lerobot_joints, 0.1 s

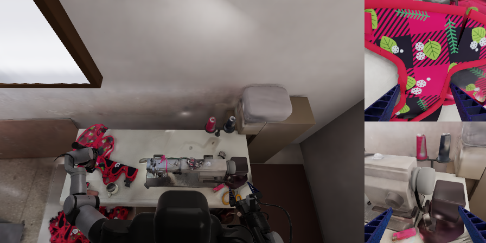R joints 65 -46 -12 -137 5 -15 -47, 238 -318 200, 92 25 -30, 26 -96 0, 103. L joints -32 54 -5 -52 51 73 23, 410 545 33, 18 14 -97, 98 -13 16, 83. Camera 64 -34 1297, 45 2 -89, 1 -100 -1
{"right_j1.pos": 65.1, "right_j2.pos": -45.8, "right_j3.pos": -11.8, "right_j4.pos": -137.0, "right_j5.pos": 5.3, "right_j6.pos": -14.6, "right_j7.pos": -46.6, "right_grip.pos": 100, "left_j1.pos": -32.2, "left_j2.pos": 54.3, "left_j3.pos": -5.1, "left_j4.pos": -51.7, "left_j5.pos": 50.7, "left_j6.pos": 73.1, "left_j7.pos": 22.8, "left_grip.pos": 80}

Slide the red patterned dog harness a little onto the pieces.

{"right_j1.pos": 65.1, "right_j2.pos": -45.8, "right_j3.pos": -11.8, "right_j4.pos": -137.0, "right_j5.pos": 5.3, "right_j6.pos": -14.6, "right_j7.pos": -46.6, "right_grip.pos": 100, "left_j1.pos": -34.6, "left_j2.pos": 54.5, "left_j3.pos": -6.2, "left_j4.pos": -50.5, "left_j5.pos": 50.5, "left_j6.pos": 74.8, "left_j7.pos": 25.1, "left_grip.pos": 42}
